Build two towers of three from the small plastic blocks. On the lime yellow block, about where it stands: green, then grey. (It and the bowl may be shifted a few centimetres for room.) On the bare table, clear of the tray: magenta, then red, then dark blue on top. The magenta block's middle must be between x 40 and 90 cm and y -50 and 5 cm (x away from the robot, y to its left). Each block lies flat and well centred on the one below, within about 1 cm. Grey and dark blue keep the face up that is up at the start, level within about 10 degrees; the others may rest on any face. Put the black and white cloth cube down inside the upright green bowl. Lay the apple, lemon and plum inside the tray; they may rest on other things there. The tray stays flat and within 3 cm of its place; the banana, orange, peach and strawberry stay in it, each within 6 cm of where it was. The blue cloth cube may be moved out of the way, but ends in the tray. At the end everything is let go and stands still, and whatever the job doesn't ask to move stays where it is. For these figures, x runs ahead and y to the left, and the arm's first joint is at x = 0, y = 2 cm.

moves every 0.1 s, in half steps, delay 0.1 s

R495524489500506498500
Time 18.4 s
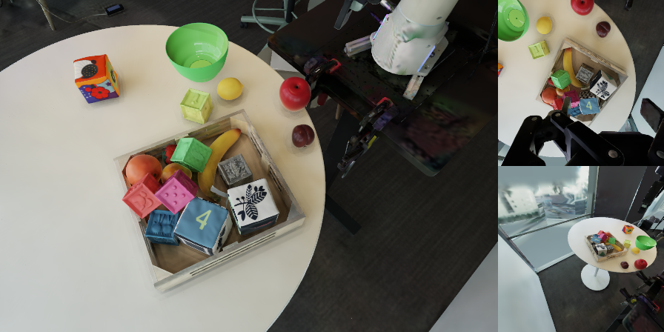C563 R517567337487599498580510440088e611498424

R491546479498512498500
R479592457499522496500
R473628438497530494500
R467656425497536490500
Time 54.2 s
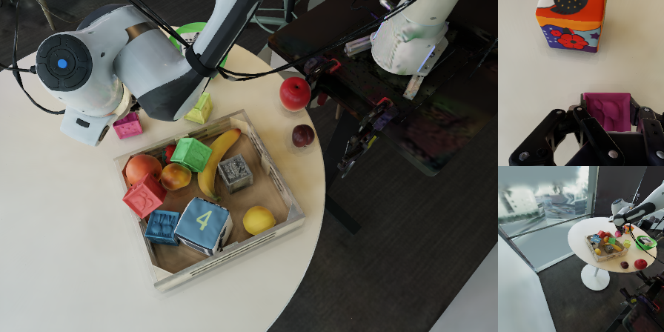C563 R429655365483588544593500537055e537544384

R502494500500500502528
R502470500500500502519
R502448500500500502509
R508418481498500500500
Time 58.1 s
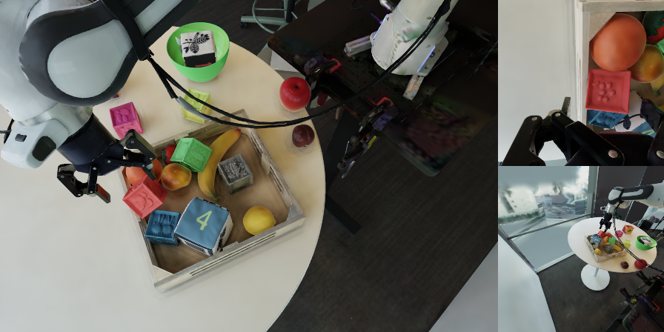C563 R447644311529593479590481540088e530563385

R517518496
R512506498496496503500
R510500499496496503500
R510494501496496503500
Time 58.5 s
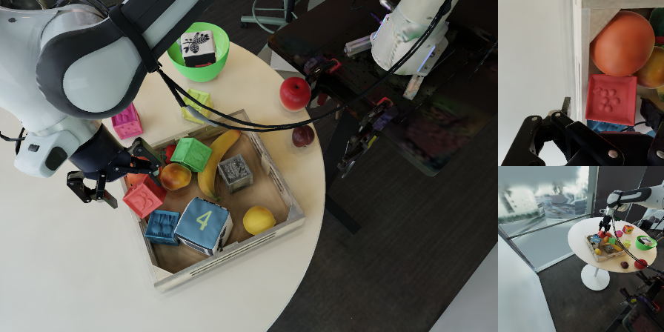C563 R449648310529593479590481540088e530562385

R508492503
R508490503
R506492503
R510496503
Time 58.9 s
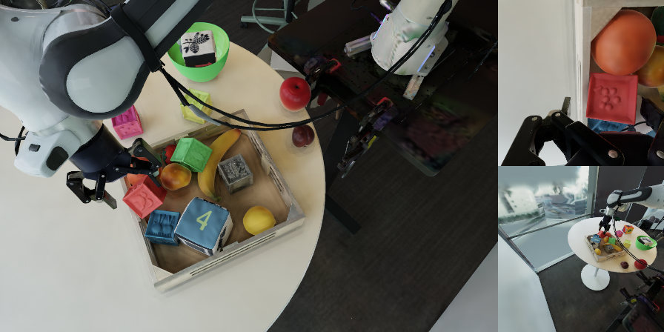C563 R448647310527594478590483541088e531560385

R516504502
R518512500
R516516498
R510512497
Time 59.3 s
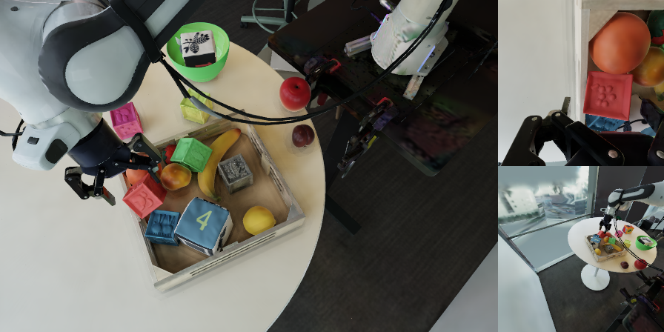C563 R449646311527594478589484542088e531557387

R504506497
hold
R496496498
R496496500
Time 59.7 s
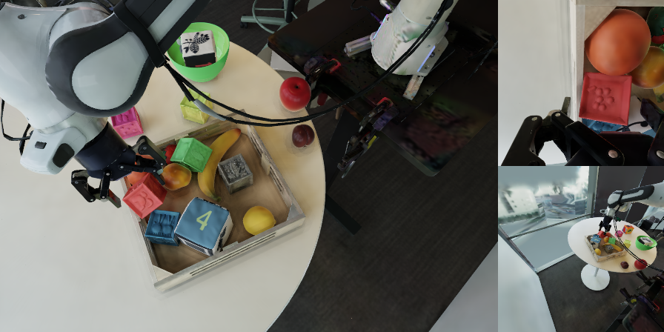C563 R450647311528593478589483542088e531557387

R496498500
R496498498
hold
hold
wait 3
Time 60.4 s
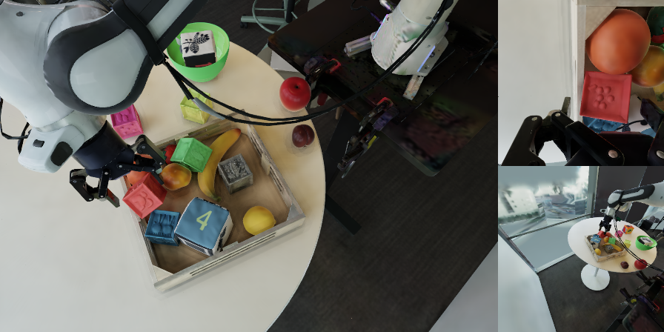C563 R450647311528593477589484542088e531556387

hold
R500504500
R500504500
R500504500
R500504500502500498460
R502502500502500498460
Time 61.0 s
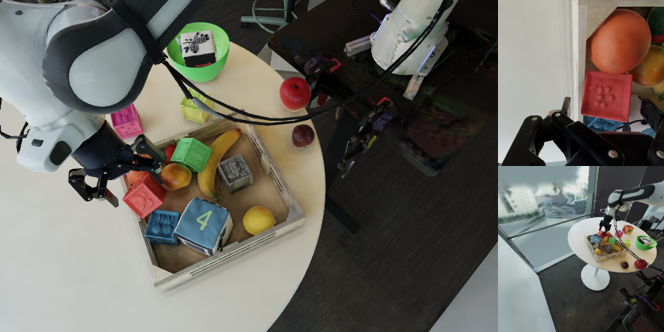C563 R450646311528593477589484542086e531557387

R500502500502500498460
R500500500502500500460
R500498502502500500460
R500496504502502500460
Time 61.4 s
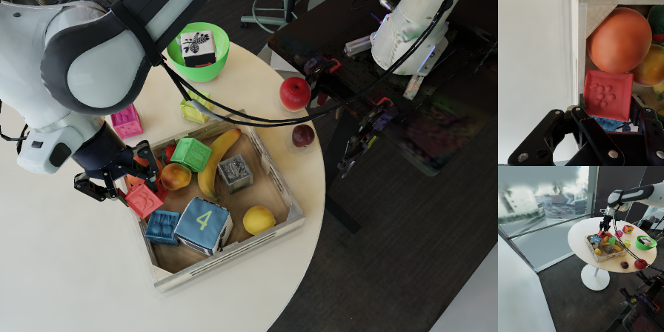C563 R450647310528593477589483543053e531558386

R503476506502502500460
R509454511502502500460
R512416518505500505460
R515380524507500509490
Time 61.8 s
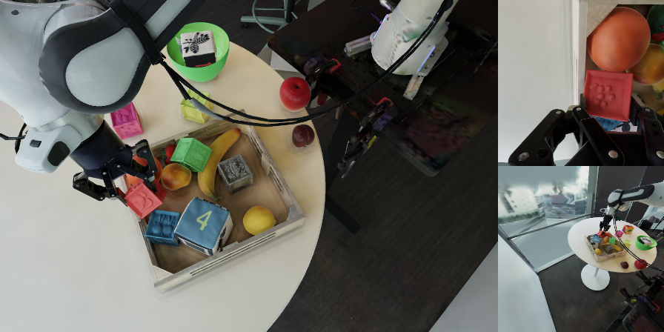C563 R450645310528593477589484543052e531556386

R505358559527500530490
R494352596546500550490
R477394638562500568490
R468438659571500579490
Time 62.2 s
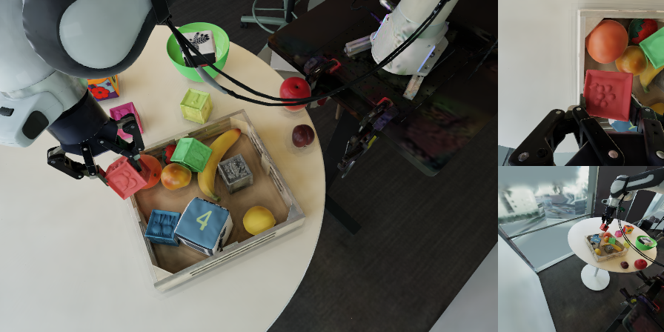C563 R445627315513598488590493542052e536544387

R466496675570500581490
R467538681567500579490
R483554653549498559490
R497552623531498540490
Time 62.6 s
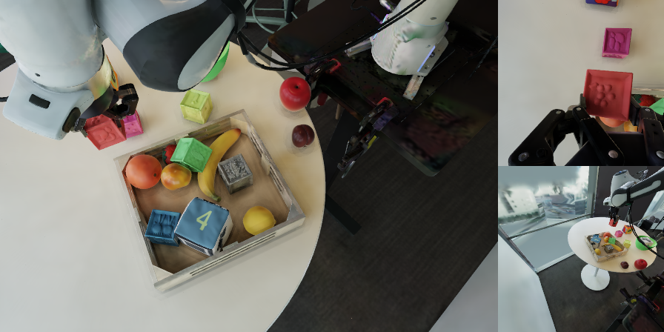C563 R434624336473593524589515544052e548529385

R510528578515498522490
R516502546506498513490
R519486525501498506490
R521480513
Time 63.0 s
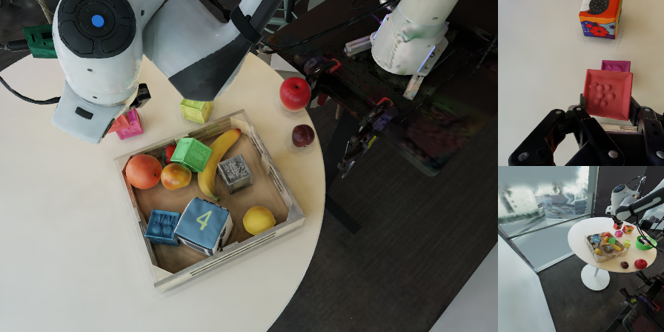C563 R432631347462586534586520546052e550527384

R521484511
R521488513
R520496515
R520506515
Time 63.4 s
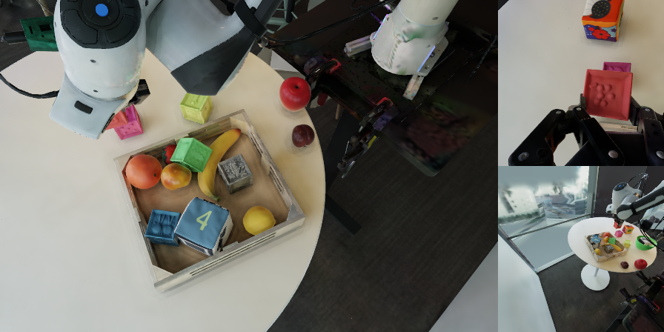C563 R432627347460586533586522546052e551525385

R519514512
R513516508
R506512503
R498506500
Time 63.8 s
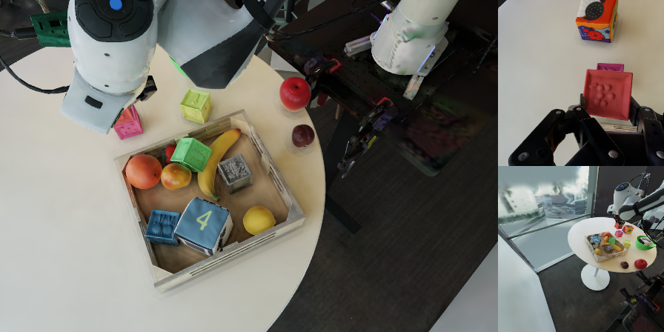C563 R435628349460586533586522547052e553523386

R494500497
R494498497
R494498497
R494498497
R494498497
R494498497
R494500497
R496502500
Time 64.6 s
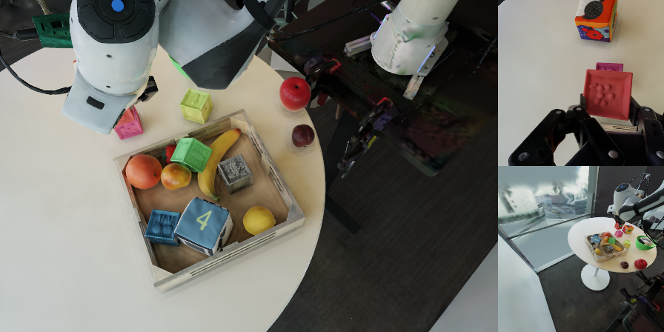C563 R435628349460586533586522547052e553523386

R498502500
R498504500
R498504500
R492512519
R483520538500496500490
R477532558
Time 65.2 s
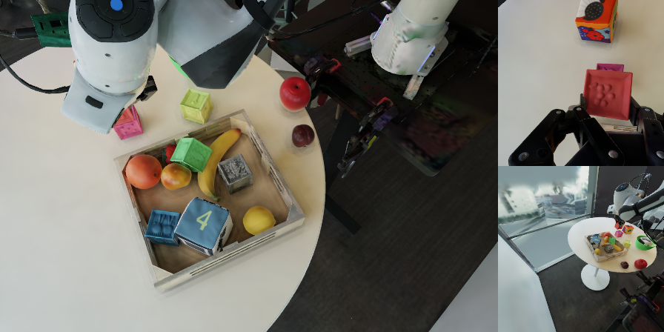C563 R434628350460586533586522546052e553523386

R473544569498492500490
R483556554498492498490
R494564535498492498490
R502556512498494498490
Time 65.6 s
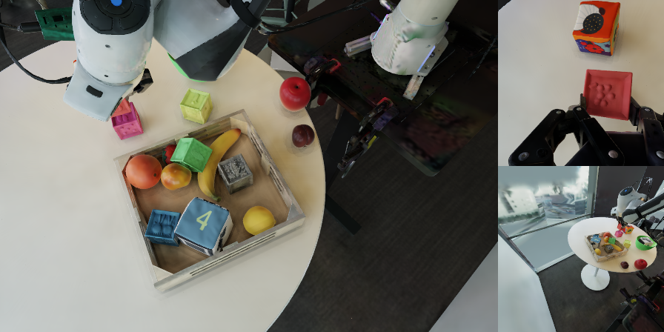C563 R430634359459585533585523547052e550524388

R506546499
R506526497
R504512497
R502504498
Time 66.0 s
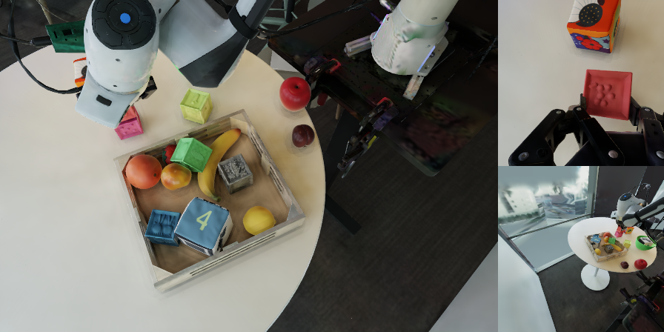C563 R430640360459586532584522549052e548527387

hold
hold
hold
R504502500
R504502500
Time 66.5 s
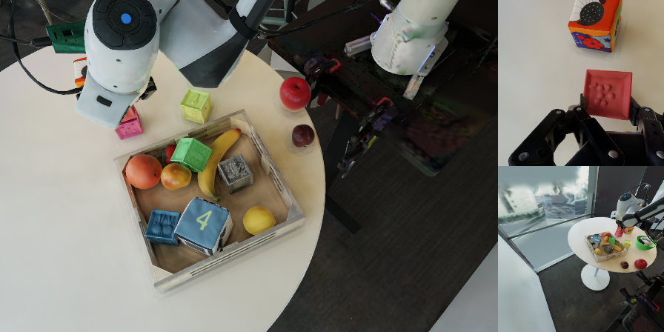C563 R430640359459586532584522549052e548527387

R506502503
R504502502
R504500502
R504498502
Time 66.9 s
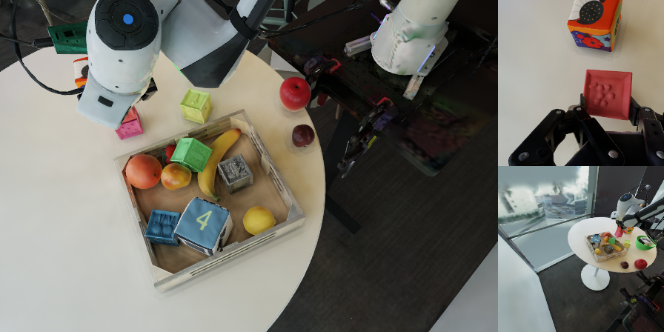C563 R430641359459586531584522549052e548527388

R504496500
R504496499
R504496499
R504494499500500500537
R504494500500500500537
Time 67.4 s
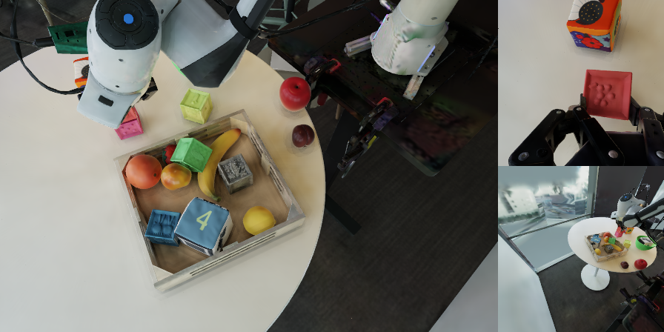C563 R430641359459586531584522549052e548527388

R504494500500500500537
R504494502500500498528
R507474505500500498518
R511454507500500498509
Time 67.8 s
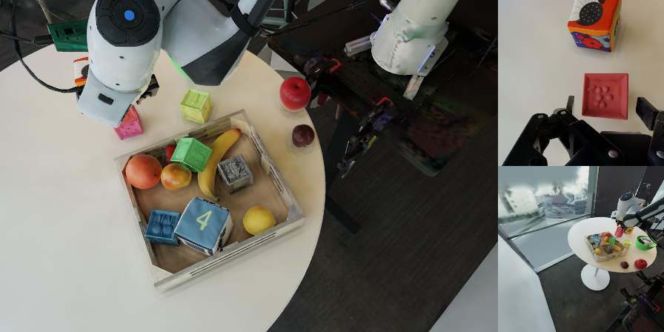C563 R431640359459586531584523549084e549525388

R526440487498506500500
R540434467496512500500
R557462431478540499500
R567494402464566501500
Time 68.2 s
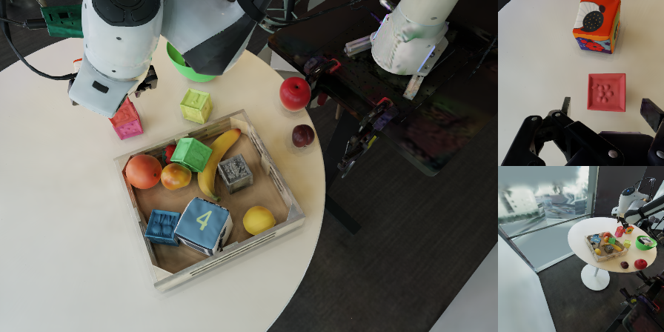C563 R432631356458586529585527545088e552522389

R566520393453586502500
R558534394451596502500
R542536403452602500495
R532536407454604498495
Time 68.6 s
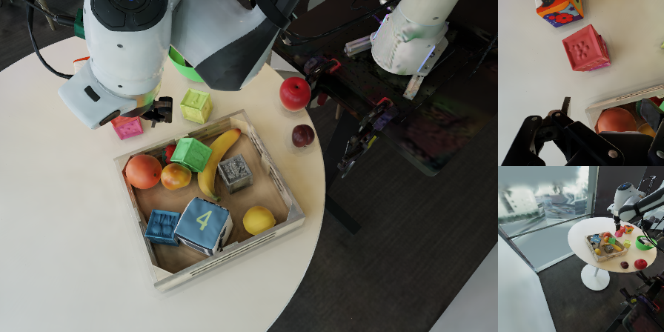C563 R443631341466591523594535501087e555521386

R524538408456606497492
R522538406459608493500
R522538404463608491493
R524538402465610490500
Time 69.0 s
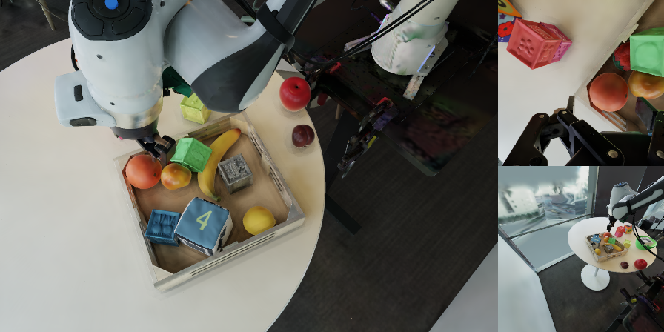C563 R449634329477596515579528445078e555524382

R525538396469610488495
R527538395472610484500
R530536387476608483500
R531536381478606481500
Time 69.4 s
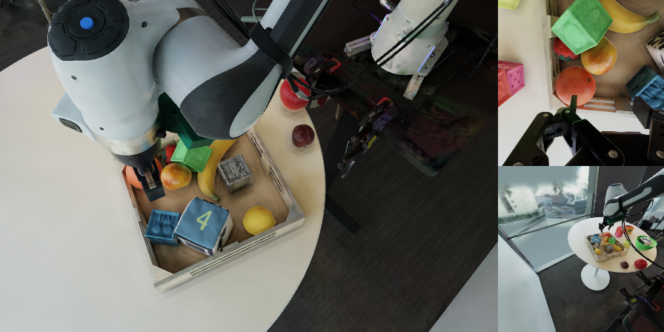C563 R455638316488599507536511408073e553528378

R528532387486588482500
R525528396490570485500
R513524427495544489500
R503520456499524492500
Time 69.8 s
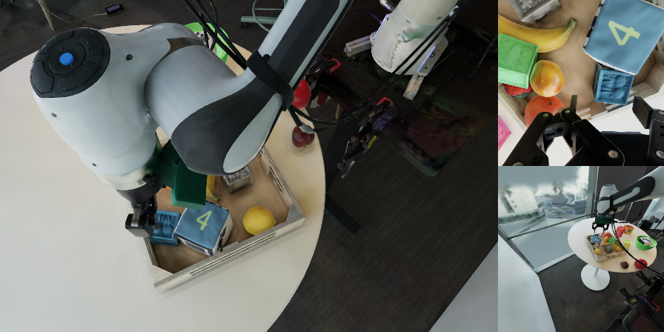C563 R461640301497600501494500400073e552534372

R499518478501510494500
R498516486501504494500
R500516488
R502514486
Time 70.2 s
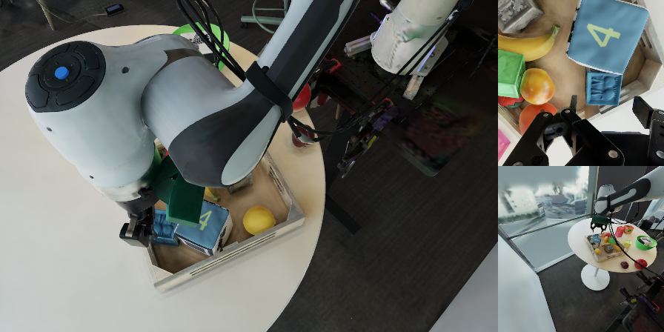C563 R461641299498600500486500401073e552537371

R500512486
R496506485
R495500489
R497494496
